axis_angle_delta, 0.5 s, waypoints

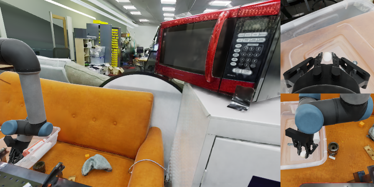R 343 266 59, -48 23 -85, 42 91 0, 34. Camera -121 -559 788, 93 17 -34, 21 -98 8

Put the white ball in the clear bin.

position: 0.0 0.0 -1.0; rotation: -0.83 -0.56 -0.05 0.2; gripper: 5.4
